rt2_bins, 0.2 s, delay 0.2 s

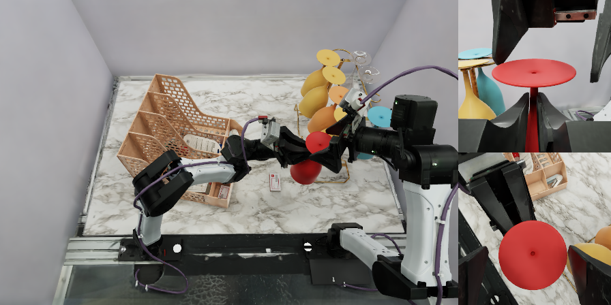R 185 -190 384, 51 74 -44, 82 -57 -3, 87. L 191 -182 335, -14 -88 46, -99 16 1, 10. Camera -167 46 973, 48 0 -88, -1 -100 0

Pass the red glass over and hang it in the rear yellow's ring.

0 128 128 128 129 128 128 0 128 128 128 128 128 128 255
